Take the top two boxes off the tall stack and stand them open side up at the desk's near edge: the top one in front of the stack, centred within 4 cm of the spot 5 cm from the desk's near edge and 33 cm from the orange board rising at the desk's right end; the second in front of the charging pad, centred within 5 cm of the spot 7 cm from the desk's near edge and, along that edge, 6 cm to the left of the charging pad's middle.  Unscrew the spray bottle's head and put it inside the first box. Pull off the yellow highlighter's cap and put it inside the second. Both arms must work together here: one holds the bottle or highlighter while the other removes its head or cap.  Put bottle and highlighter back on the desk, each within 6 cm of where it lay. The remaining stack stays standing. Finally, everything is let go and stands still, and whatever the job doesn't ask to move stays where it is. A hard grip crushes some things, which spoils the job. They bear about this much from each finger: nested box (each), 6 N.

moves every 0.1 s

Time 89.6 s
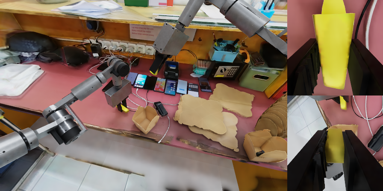C546 R513576358456589486559540570014e595534325 L471645364501600500560500580027e428587311 E500545

R493560493505498487490e486519501
R490603483509495479490e476534501
R489624470512490476490e470544498
R490616461514486480490e470545495
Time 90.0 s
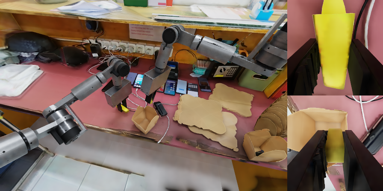C546 R508619349485599498559511580014e586547325 L471645364501600499560500580027e428587311 E500545

R490593458512484487490e477540493
R494556469506489493490e485526494
R497520487502496498490e494510497
R499503497
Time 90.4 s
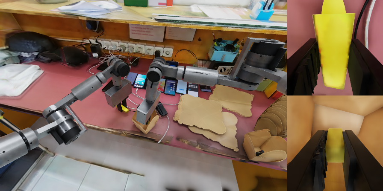C546 R506639339494600505548499587014e580557323 L471645364501600499560500580027e428587311 E500545

hold
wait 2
R500506500 L500506500
R500512500 L500512500
R501514500 L500513500
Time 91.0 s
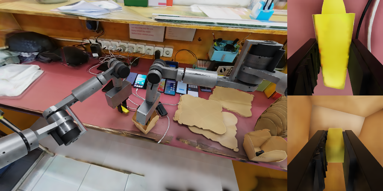C546 R506642340493600506549499587014e580558323 L471648364501600499560500580027e428588311 E500545

R501514500 L500513500
R500508500 L500508500
R500502499500500500515 L500502500500500501515
R500500500500500500515 L500500500500500500515
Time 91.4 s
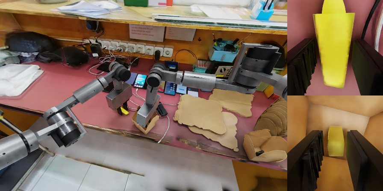C546 R506645339493600506549499587027e580560322 L471652364500600499560501580039e428589310 E500545

Le495498502
hold
hold
hold
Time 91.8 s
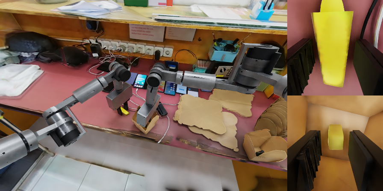C546 R506645340493600506549499587029e580559322 L472652364501600499561500579041e427588311 E500545

R500477500 L499477499500500500531
R500453500 L498455498500500500531
R498445502501500500540 L496449495501500500506
R499446502501500500540 L492451489
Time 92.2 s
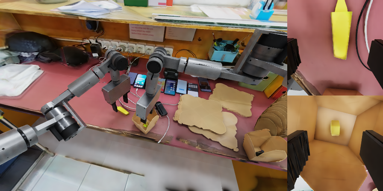C546 R506627339494600505549498587062e580550323 L470634361500600499561501579072e426585313 E500545

R499445501501500501517 L490451488
R499445501 L490451488e490486510
R499469501 L495473493e492490507
R498493501 L499495500
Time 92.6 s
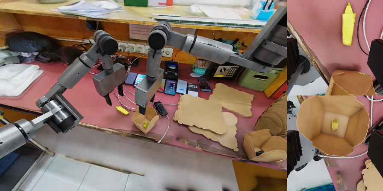C546 R506610339493600506549498587071e581541323 L466619358500600500561500580072e424581316 E500545

hold
hold
hold
hold
hold
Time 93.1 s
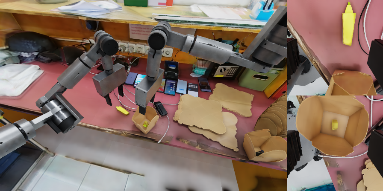C546 R506610339493600506549498587071e581541323 L466619358500600500561500579072e424581316 E500545

hold
hold
hold
hold
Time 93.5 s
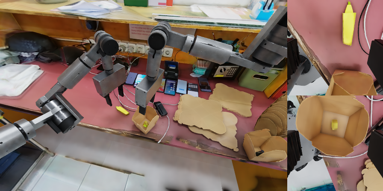C546 R506610339493600506549498587071e581541323 L466619358500600499561500579072e424581316 E500545

hold
hold
hold
hold
